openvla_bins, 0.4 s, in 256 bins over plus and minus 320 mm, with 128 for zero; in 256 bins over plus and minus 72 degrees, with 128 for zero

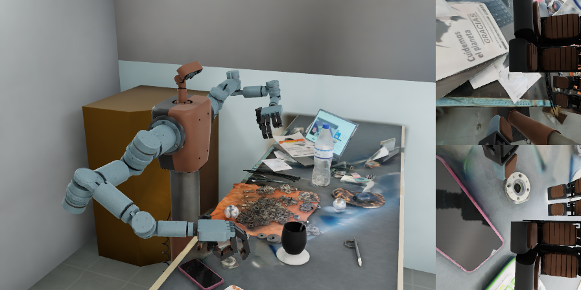R 31 350 1389, 4 95 32, -93 -9 37, 68, tips -73 -65 114, -90 -144 119, -67 -157 116, -14 -82 62, 5 -92 52. L 258 -62 2237, 14 93 35, 14 34 -93, 82, tips -75 65 113, -92 160 115, -67 171 112, -12 83 61, 8 92 54. Base. Head -6 49. Camera 850, 0 -94 -34

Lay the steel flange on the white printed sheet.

127 137 129 128 128 128 124 128 128 128 128 128 128 128 128 128 128 128 128 128 128 128 128 128 128 128 128 128 145 128 128 128 128 128 128 128 128 128 128 128 128 128 128 128 128 128 128 128 128
